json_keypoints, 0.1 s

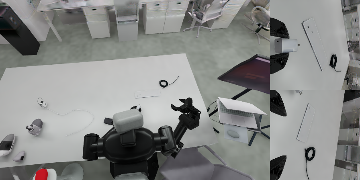R 375 -436 230, 74 34 -58, 39 -92 -3, 92. L 414 -98 58, 72 -47 -51, -55 -84 0, 35. Camera -107 -37 1415, 48 -3 -88, -9 -100 -2
{"right": {"points": [285.8, -476.5, 299.6, 353.0, -384.4, 232.2, 397.1, -487.7, 228.7]}, "left": {"points": [327.6, -41.2, 118.9, 399.1, -120.8, 58.1, 429.3, -75.0, 58.2]}}

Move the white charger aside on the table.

{"left": {"points": [349.0, -18.3, 121.4, 425.9, -91.0, 61.3, 447.7, -57.2, 61.7]}}
